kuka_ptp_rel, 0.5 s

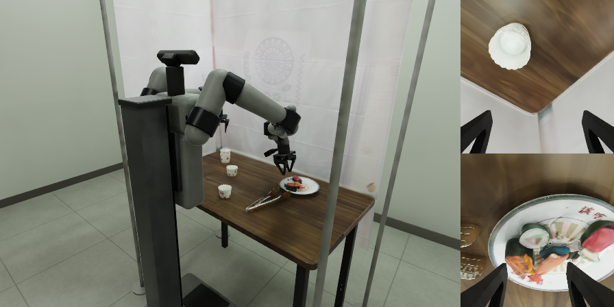R joints -54 34 -67 -91 -28 54 -79, 480 -180 87, -2 -22 -97, 100 -6 -1, 51. L joints -52 48 -37 -74 -36 -46 -78, 530 308 192, 11 7 -99, -58 82 0, 78. Camera -627 -767 625, 72 61 -34, 65 -76 0

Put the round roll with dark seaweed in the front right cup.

R: PTP_REL {A1 5.01, A2 -0.57, A3 0.96, A4 3.56, A5 -0.84, A6 -2.32, A7 4.68}
R: GRIP(44.1)
L: GRIP(78.9)
